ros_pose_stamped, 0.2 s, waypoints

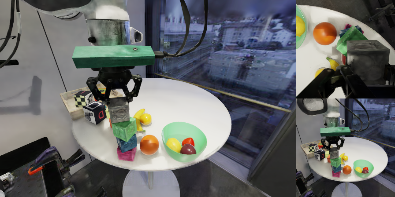R 402 -138 203, -1 3 -100, -86 51 2, 48. Camera 255 -418 399, 60 63 -48, 72 -69 -1
pose: {position: {x: 0.4025, y: -0.1376, z: 0.2033}, orientation: {x: -0.495, y: 0.868, z: 0.015, w: 0.005}}
gripper: {position: 0.0484}

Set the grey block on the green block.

pose: {position: {x: 0.4084, y: -0.1488, z: 0.1942}, orientation: {x: -0.495, y: 0.869, z: 0.000, w: 0.000}}
gripper: {position: 0.0086}
